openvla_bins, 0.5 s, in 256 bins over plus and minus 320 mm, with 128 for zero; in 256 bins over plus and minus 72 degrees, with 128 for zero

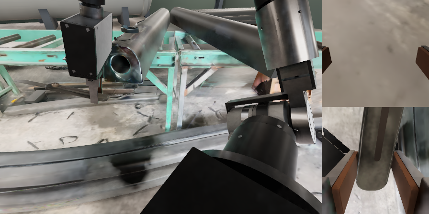R -152 -31 362, -21 77 61, -6 -63 77, 28. L -737 716 446, -59 27 76, 62 -46 64, 74. Base. Head -52 37. Camera 1017, 1 -80 -60

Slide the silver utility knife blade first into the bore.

128 128 128 107 203 187 0 128 128 128 128 128 128 255 128 128 128 128 128
